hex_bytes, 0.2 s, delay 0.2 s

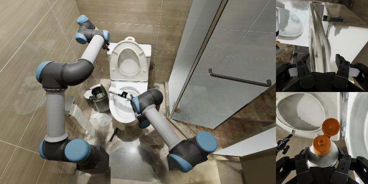R -62 1146 692, -46 -13 88, -17 98 6, 57. L -252 821 1000, 47 88 10, -10 -6 99, 56. Camera 1641, 0 84 55, 100 0 0

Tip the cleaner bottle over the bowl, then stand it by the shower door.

88E7C082277083A789CAC800800800800800800584
